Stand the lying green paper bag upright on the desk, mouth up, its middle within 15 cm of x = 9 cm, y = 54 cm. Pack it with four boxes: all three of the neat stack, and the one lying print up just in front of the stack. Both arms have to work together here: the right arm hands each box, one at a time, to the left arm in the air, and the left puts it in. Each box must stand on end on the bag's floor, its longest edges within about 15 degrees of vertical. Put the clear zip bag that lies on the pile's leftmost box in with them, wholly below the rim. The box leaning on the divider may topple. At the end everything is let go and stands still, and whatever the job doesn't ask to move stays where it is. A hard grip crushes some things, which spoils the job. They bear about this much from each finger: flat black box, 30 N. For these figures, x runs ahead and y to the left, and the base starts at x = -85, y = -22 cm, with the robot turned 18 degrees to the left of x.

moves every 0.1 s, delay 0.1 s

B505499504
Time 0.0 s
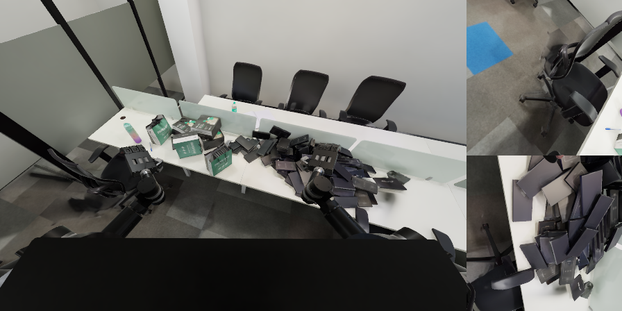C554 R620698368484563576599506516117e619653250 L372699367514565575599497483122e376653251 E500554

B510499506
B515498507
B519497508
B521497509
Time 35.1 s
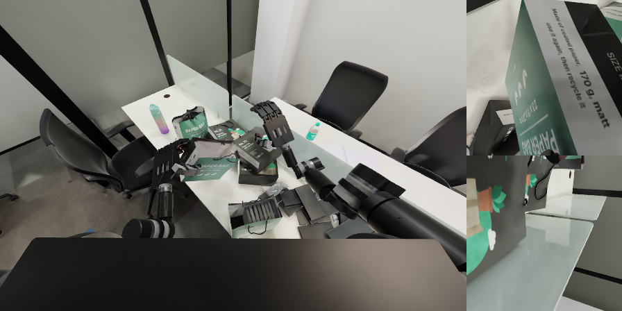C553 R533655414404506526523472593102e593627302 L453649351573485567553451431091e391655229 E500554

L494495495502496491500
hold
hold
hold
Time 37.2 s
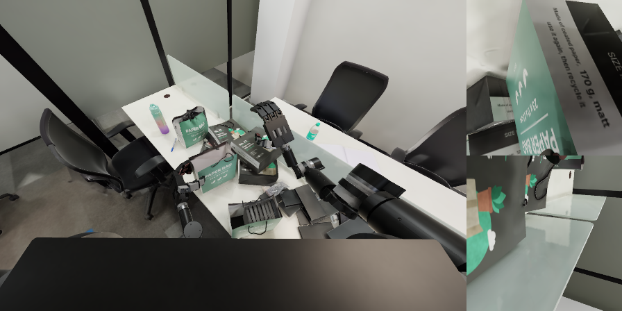C553 R533655414404506526523472593102e593627302 L453687354542450576536433436091e409653234 E500554

L499509496504499497500e508499504
L500506497503500498500e506499503
L500503499e503500501
Le501500500
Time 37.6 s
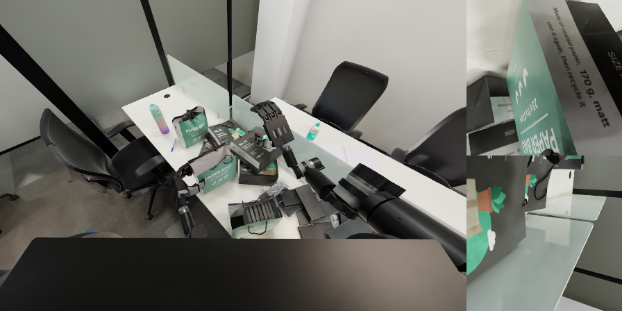C553 R533655414404506526523472593102e593627302 L453690353540445574534434433091e412653236 E500554

hold
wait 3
L500502500
L500503500
L500503500
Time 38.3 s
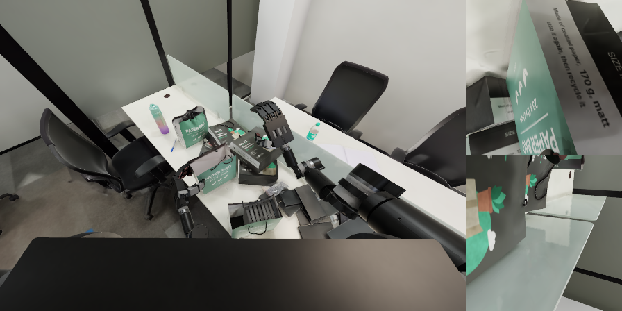C553 R533655414404506526523472593102e593627302 L453691353540445574534435433091e412653236 E500554

L500503500
L501503500
L501503500
L500503500
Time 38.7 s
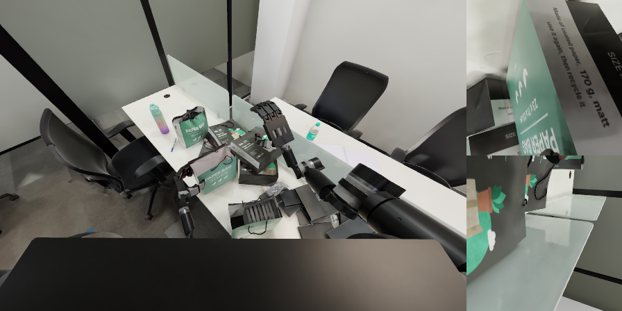C553 R533655414404506526523472593102e593627302 L453692352540445574534435433091e413652237 E500554

L500502500
L500502500
L500503500
L500503500
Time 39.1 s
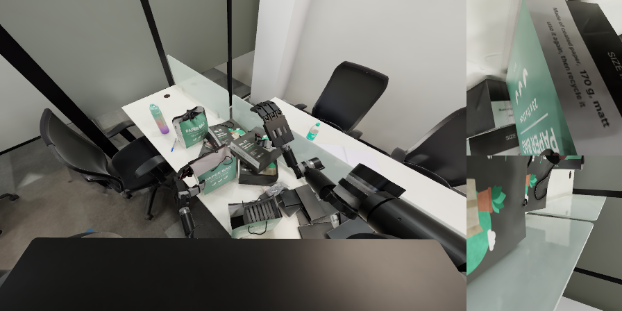C553 R533655414404506526523472593102e593627302 L453693352540445574534435433091e413652237 E500554

L500502500
L500502500
L500503500
L500502500
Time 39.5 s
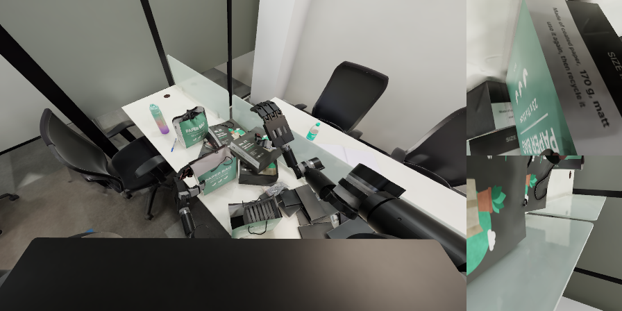C553 R533655414404506526523472593102e593627302 L453694352540445574534435433091e414652238 E500554

hold
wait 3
L500502500
L500503500
L500502501
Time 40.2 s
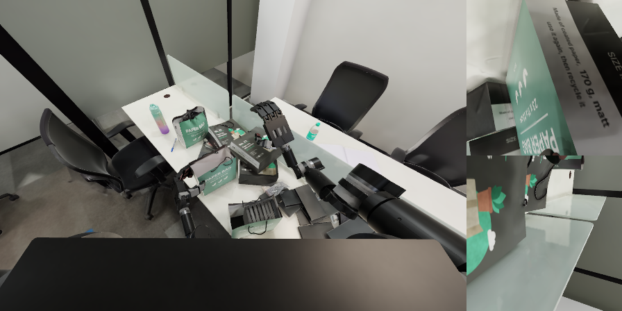C553 R533655414404506526523472593102e593627302 L453695352540445573534435433091e414652238 E500554

L500502500
L500503500
L500503500
L501503500
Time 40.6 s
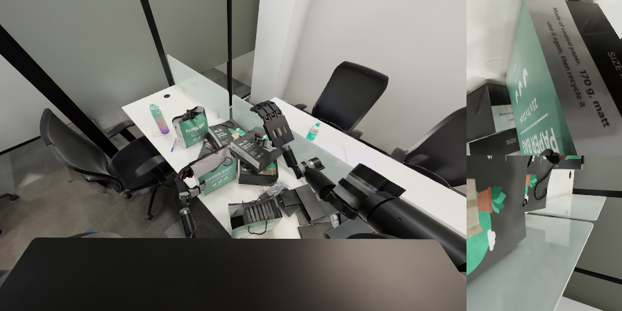C553 R533655414404506526523472593102e593627302 L453696352540445574534435433091e415652239 E500554

L500503500
L500503500
L500503500
L500503500
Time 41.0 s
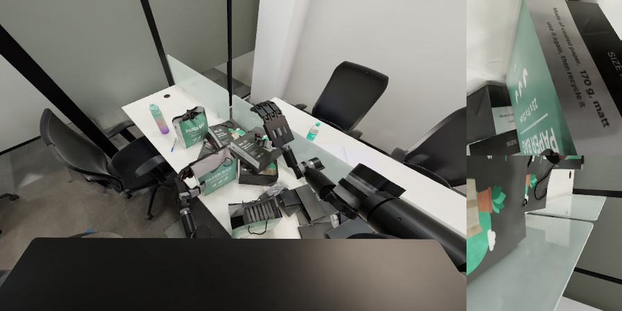C553 R533655414404506526523472593102e593627302 L453697352540445574534435433091e415652240 E500554

L500503500
L500500500
hold
hold
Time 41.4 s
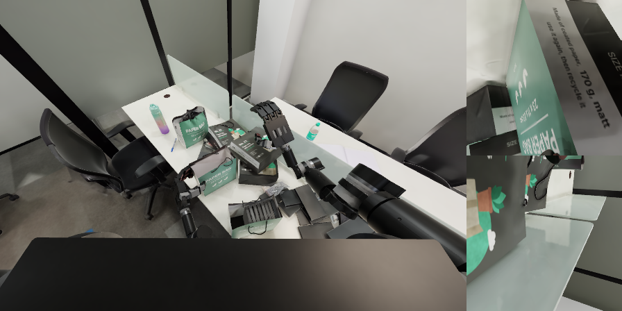C553 R533655414404506526523472593102e593627302 L453697353540445573534435432091e416652240 E500554

hold
L501501499500500500525
L502501497500500500525
L503497494500500500508
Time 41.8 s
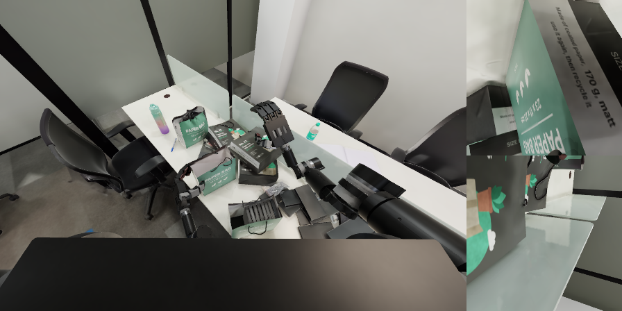C553 R533655414404506526523472593102e593627302 L453697352540445573534435433111e415652239 E500554

L503493491
L492485482
L482478474
L474469474
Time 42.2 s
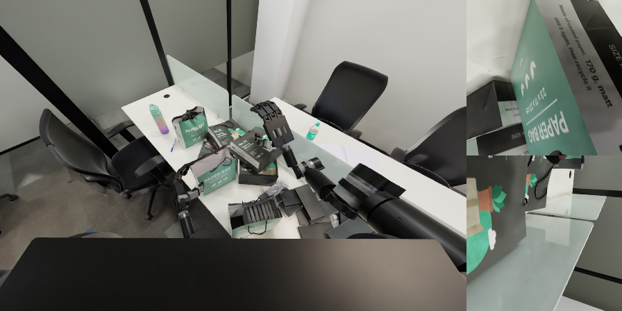C553 R533655414404506526523472593102e593627302 L452692347540445573534435432115e411653232 E500554

L470462478
L481477488
L495495496
L500501500
